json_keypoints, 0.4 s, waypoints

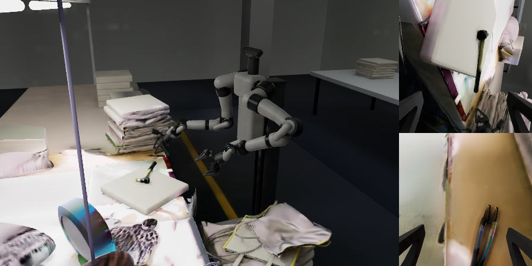R 455 -403 47, 72 -11 -69, -16 -99 -1, 89. L 341 132 143, 80 -39 -46, 42 -20 89, 90. Camera 938 1686 942, -33 -88 -34, -93 35 0
{"right": {"points": [368.9, -390.7, 130.1, 463.4, -349.6, 48.0, 446.4, -457.2, 46.8]}, "left": {"points": [244.9, 178.1, 198.6, 363.7, 121.0, 191.8, 317.8, 142.4, 94.6]}}

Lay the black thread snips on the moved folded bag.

{"right": {"points": [356.5, -396.9, 126.5, 453.2, -361.0, 44.1, 430.2, -468.6, 43.7]}, "left": {"points": [245.1, 177.7, 199.4, 364.1, 121.0, 192.1, 317.3, 142.1, 94.8]}}
